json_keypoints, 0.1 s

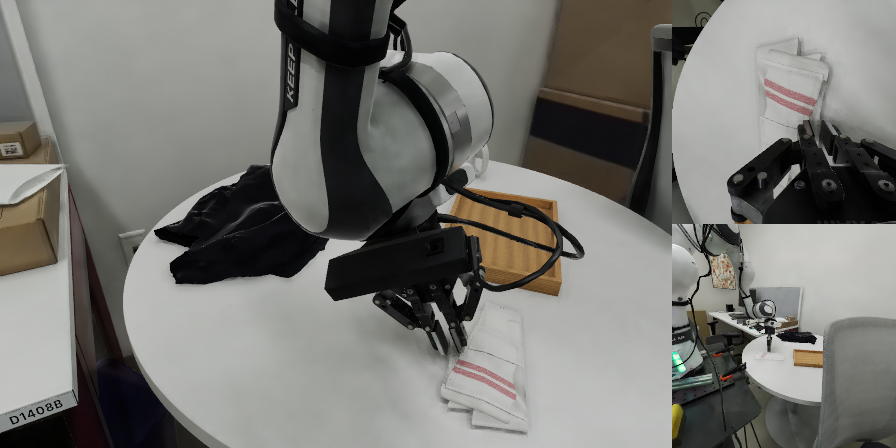R 437 60 25, -26 -34 -91, 55 72 -42, 16. Camera 104 329 403, 82 -31 -48, -35 -94 0
{"arm": {"points": [467.7, 100.2, 134.1, 426.8, 46.7, 33.1, 446.9, 72.7, 17.7]}}

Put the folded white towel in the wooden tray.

{"arm": {"points": [475.3, 99.7, 121.6, 434.9, 46.4, 20.2, 455.0, 73.3, 4.8]}}
